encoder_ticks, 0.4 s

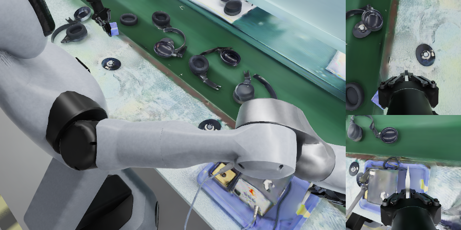R joints -111 -41 8 51 104 -27 -76, 412 -626 163, 9 30 -95, 15 -95 -29, 12. L joints 104 40 -27 -84 -56 -10 48, 437 437 94, 3 -26 -97, -99 -14 1, 8. Camera -58 -512 971, 38 39 -84, 72 -70 0
780,1587,2143,2630,3232,1743,1179,12,3230,2499,1737,1091,1407,1940,2593,8

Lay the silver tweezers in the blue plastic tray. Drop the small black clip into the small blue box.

593,1626,2243,2544,3289,1769,1209,0,3350,2493,1681,1285,1312,1949,2657,0
